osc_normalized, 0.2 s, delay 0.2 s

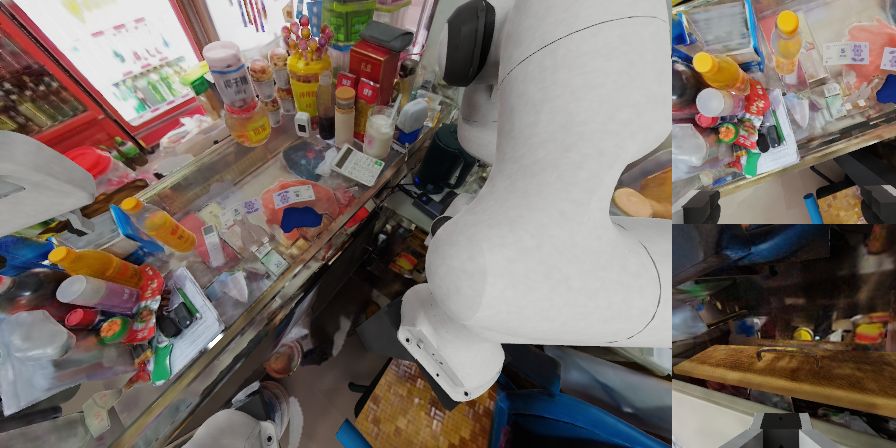R 70 -520 -123, -26 -49 -83, 89 22 -40, 0. L 325 236 362, -2 -1 -100, 1 -100 1, 78. Camera 59 -20 600, 42 -24 -88, -50 -87 0

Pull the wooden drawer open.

[-0.053, -0.063, -0.112, 0.011, 0.022, 0.043, 1.00, 0.000, 0.000, 0.000, 0.000, 0.000, 0.000, -1.00]
